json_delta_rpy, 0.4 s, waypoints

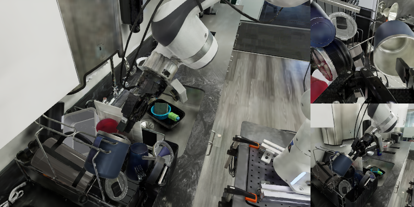R 537 256 293, 25 74 -63, -7 66 75, 46. Camera 308 590 705, 29 -71 -63, -92 -38 0

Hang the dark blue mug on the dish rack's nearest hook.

{"arm": {"position": {"x": -44.7, "y": -52.8, "z": 62.1}, "rotation": {"roll": -19.9, "pitch": -2.9, "yaw": -0.4}}}
